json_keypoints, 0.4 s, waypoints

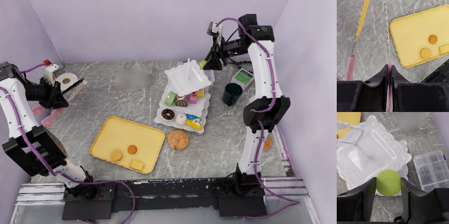R 424 -171 316, 23 83 -52, 96 -27 0, 43. L 279 376 257, 46 -52 -72, -60 -78 18, 5. Camera -192 7 941, 52 -3 -85, -3 -100 2
{"right": {"points": [396.8, -270.0, 378.0, 393.6, -162.5, 316.1, 454.6, -179.4, 315.9]}, "left": {"points": [222.8, 438.0, 343.2, 271.0, 366.0, 259.3, 286.2, 385.7, 254.8]}}

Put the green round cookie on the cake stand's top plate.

{"right": {"points": [395.9, -253.4, 370.7, 411.7, -148.4, 314.0, 431.2, -153.2, 314.1]}, "left": {"points": [222.9, 438.2, 343.1, 272.7, 368.2, 258.8, 284.7, 383.8, 255.3]}}
